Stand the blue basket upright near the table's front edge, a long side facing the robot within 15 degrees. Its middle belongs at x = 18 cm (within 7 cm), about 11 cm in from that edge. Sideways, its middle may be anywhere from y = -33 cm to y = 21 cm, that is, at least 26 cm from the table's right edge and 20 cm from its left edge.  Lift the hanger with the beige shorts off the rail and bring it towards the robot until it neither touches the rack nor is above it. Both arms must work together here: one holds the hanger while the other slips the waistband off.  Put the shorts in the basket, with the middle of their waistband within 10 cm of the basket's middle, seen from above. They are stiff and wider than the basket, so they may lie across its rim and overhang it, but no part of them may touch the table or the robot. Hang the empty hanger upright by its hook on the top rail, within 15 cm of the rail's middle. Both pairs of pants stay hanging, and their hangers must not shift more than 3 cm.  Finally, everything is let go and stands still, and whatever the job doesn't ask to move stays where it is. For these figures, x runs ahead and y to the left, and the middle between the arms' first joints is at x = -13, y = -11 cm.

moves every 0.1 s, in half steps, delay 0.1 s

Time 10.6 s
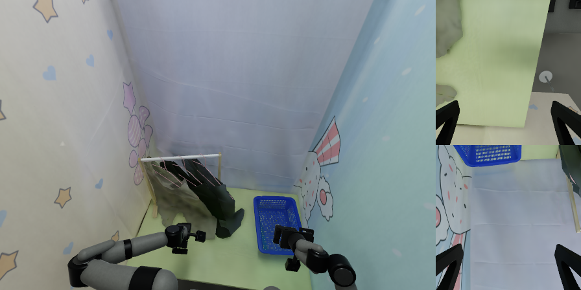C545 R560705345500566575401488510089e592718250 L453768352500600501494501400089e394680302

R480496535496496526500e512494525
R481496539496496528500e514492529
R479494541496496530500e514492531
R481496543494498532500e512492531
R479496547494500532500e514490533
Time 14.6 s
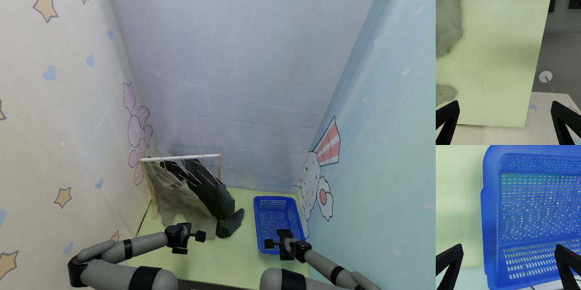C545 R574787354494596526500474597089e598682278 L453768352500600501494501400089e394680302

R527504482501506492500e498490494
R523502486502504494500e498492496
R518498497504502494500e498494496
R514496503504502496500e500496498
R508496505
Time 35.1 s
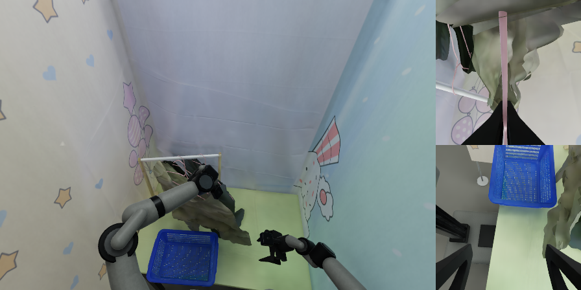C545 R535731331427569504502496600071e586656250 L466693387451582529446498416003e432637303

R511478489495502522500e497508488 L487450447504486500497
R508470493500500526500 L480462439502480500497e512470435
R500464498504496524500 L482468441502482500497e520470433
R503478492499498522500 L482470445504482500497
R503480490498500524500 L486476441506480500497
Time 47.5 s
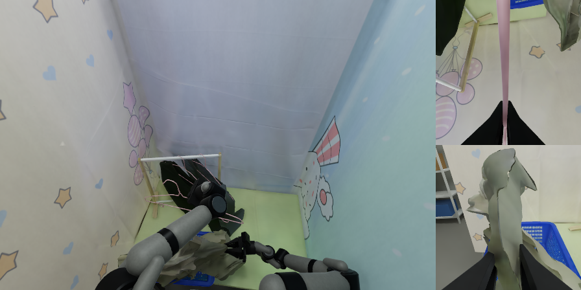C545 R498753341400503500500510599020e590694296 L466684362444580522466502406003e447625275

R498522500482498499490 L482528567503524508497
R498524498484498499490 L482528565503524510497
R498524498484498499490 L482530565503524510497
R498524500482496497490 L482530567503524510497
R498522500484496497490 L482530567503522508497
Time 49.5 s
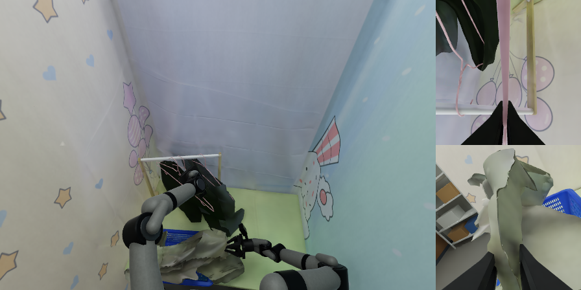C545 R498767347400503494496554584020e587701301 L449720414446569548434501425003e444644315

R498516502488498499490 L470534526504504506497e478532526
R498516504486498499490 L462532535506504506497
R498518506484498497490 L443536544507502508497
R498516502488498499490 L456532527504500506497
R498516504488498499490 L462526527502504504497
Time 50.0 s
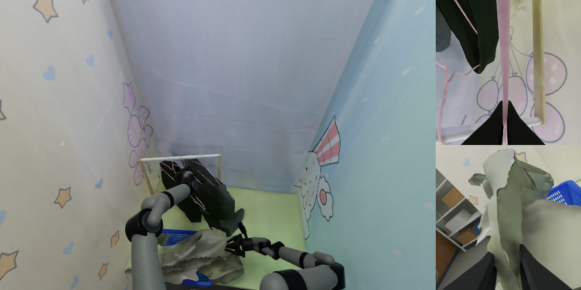C545 R498770348400503492496563578020e585703303 L438730423444564552432500427003e441653322

R499518508484500499490 L454518537504508506497
R499520508484500497490 L445516544506506506497
R497524508482498497490 L447520542502506504497e477538518
R497526510478498497490 L445518542500506504497e477538518
R496518506484500499490 L458512525
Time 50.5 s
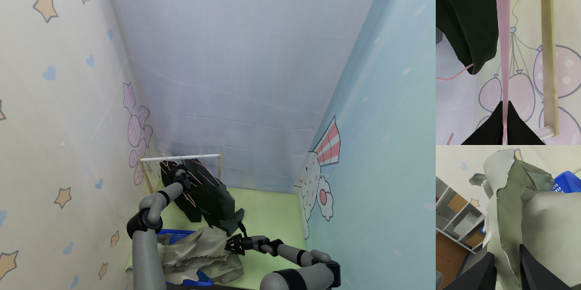C545 R498774351400503492497572570020e584705305 L430732432446560558427500432003e439659326

R496520506484500499490 L467522514
R497526508480498499490 L475532516500502502497
R496520506486498499490 L483528511
R494520506488500499490 L498532502
R495524508488500499490 L506530502
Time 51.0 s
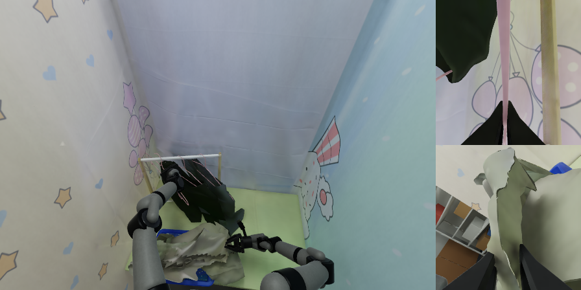C545 R498778354400503492497580560020e581708308 L421737436445559558427499432003e437665328

R495526508488500499490 L502528502
R494516502492500501490 L498522500
R496514502492500501490e496518500 L498516500
R496514502492500501490 L498510502
R498518500494498498490 L498508502
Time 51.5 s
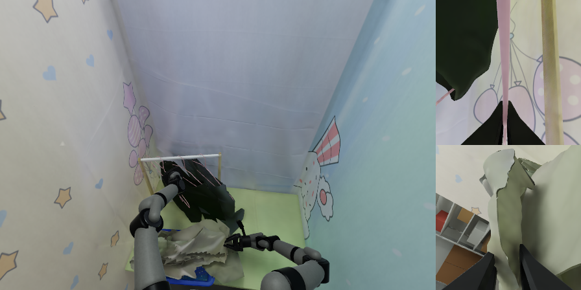C545 R497781357400502494498583555020e579712309 L422743436445560558427499432003e437668330

R496520494492496499490 L498508502
R496516496494498498490 L498510500
R496514498494498498490 L498508502
R496516498494498498490 L498508502
R498512498 L498506502
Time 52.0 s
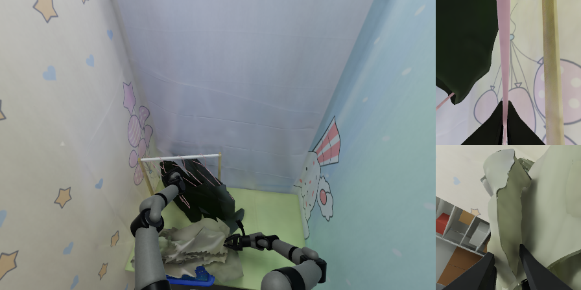C545 R497784358400502494499586551020e577714310 L422744436445560559427499432003e437669330

R498508494 L498506500
R498506494 L498506500
R498506494 L498506500
R498504494 L498506498
R497504492 L500504498
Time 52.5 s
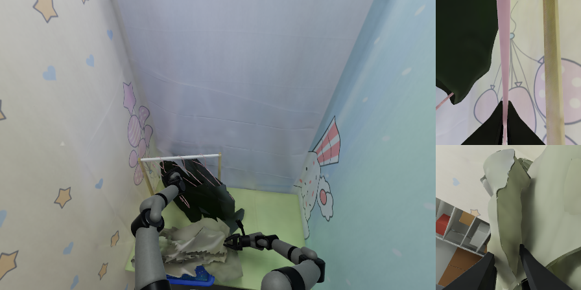C545 R497785358400502494498586551020e577715311 L422744436445559559427499432003e437669330

R497504492 L500504498
R500504494
R500502496
hold
hold
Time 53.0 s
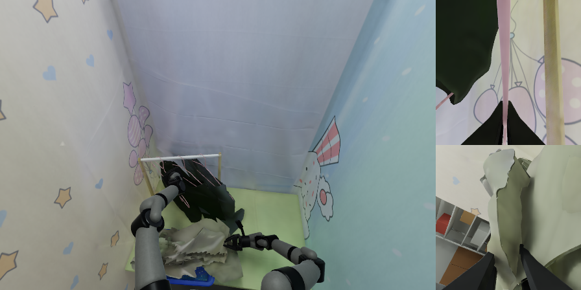C545 R497785357400502493498586550020e576715311 L422744437445559559427500432003e437669330

hold
R500502498500500500516 L500502498500500500537
R500500500500500500516 L500502500500500500537
R500500500500500500515 L502500500500500498529
L500494502502500500509
L500492502
L502496502
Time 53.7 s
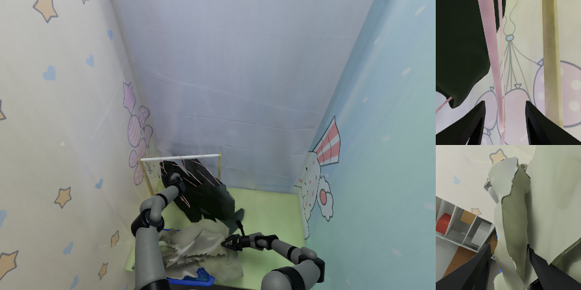C545 R497785357400502493498586550034e577715310 L422746436445559559427499432039e437669330

L502496502
R526496498 L515480483
R550490499 L530462466
R576490497 L531454458
R586490498502502498500 L516454461
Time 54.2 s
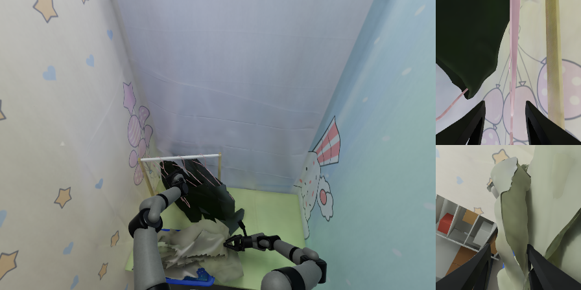C545 R501784356400501492497587550034e578714309 L429742432447559561425501434039e437665328

R568494500 L500466466
R570496495504504498508 L500472466
R574494491508504497508 L504472462e478470473
R579494489508504497505 L501470460e474472472
R579496483508506497510 L500466464
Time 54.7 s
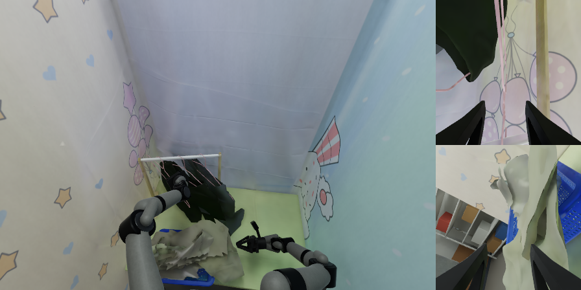C545 R518783354400502494498585552041e583709305 L432735423447560560425500434039e434655322

R575494479510506499509 L502464466
R575496479510506499506 L504468466
R549500483506502500500 L496480474
R537502486504502500509 L492486476
R535498490506502500509e515500477 L495488478e481492483
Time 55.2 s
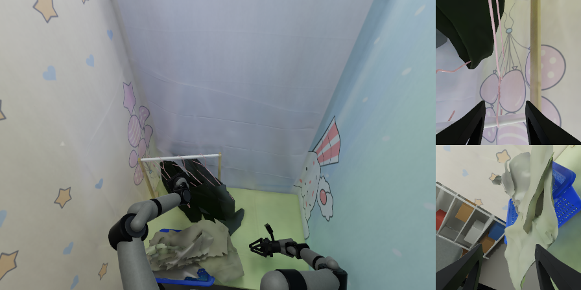C545 R533781351400502497500582558052e588705300 L434728417447559561425501434039e431650316

R539498489504504500506e516500475 L497488478e481494483
R537500488502504500500 L495486486
R525500486 L497492486
R519500491502500500500 L497490488
R518498495 L495492490
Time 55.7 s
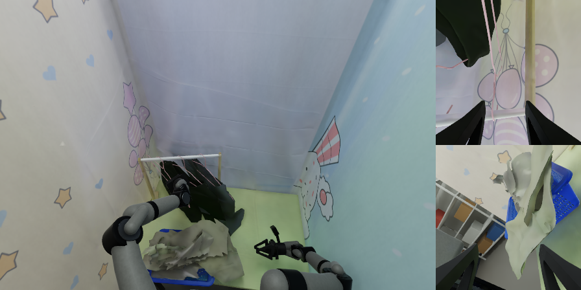C545 R539781349400502499501580560059e590705296 L435725413447559561425501434039e429648313

R518500495504502498500 L495496490
R520500495 L493496490
R520500495 L493496490e486502493
R516498495 L493496490e486502493
R512498497 L494498494
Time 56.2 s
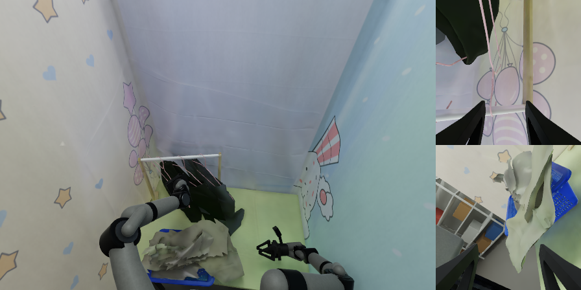C545 R542781348400502499501579561059e591705296 L435724411446559561425500434039e428647312

R512500499 L496502494
R508500499 L494502496
R508500499 L494502496
R506498500 L494502496
R506498500 L496500496
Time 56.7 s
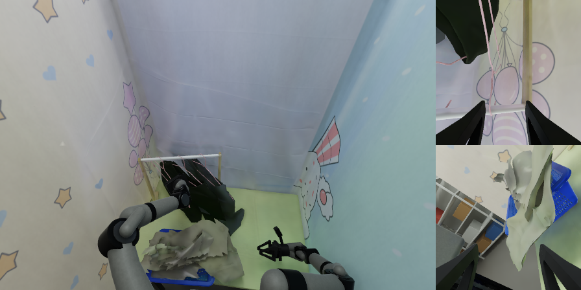C545 R542781347400503499502579561059e591705295 L435724411446559560425500433039e427647311

R506500500 L498500498
R502500502
hold
hold
hold
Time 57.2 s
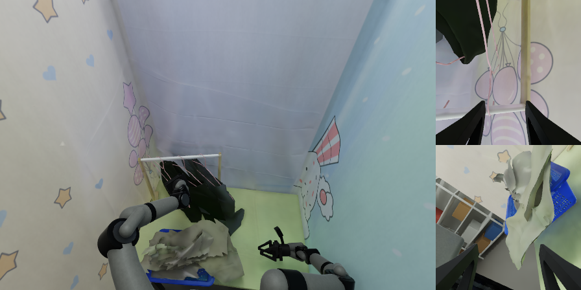C545 R543781347400503500502579561059e591705295 L435724410446559560426500433039e427647311

hold
hold
hold
hold
hold
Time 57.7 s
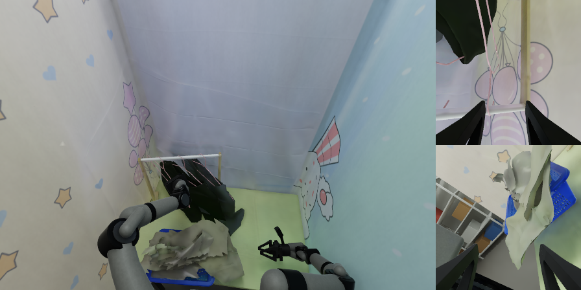C545 R543781347400503500502579561059e591705295 L434724410446559560426500433039e427647311

hold
hold
hold
hold
hold
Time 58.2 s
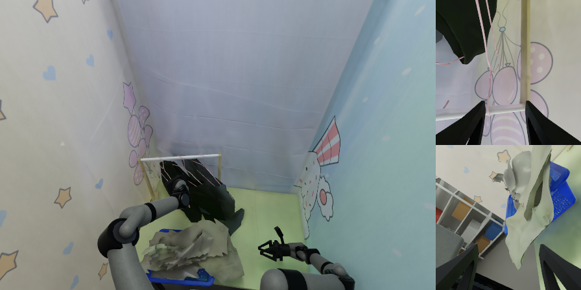C545 R543781347400503500502579561059e591705295 L434724410446559560426500433039e427647311

done
